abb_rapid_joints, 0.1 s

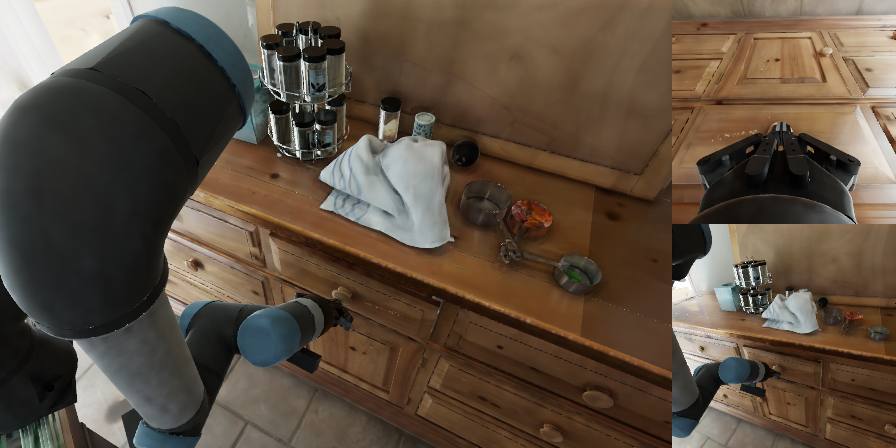R joints -221 -41 137 -199 -47 109, 513 -48 -178, 58 40 -71, -57 82 0, 1. Camera 315 -437 534, 32 61 -73, 89 -46 0
MoveAbsJ [-221.2,-41.2,137.2,-199.3,-47.2,109.3], vmax, fine, tool0;
g_MoveTo 1.5;

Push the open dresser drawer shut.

MoveAbsJ [-220.4,-40.7,136.6,-199.6,-46.7,110.1], vmax, fine, tool0;
g_MoveTo 0.0;
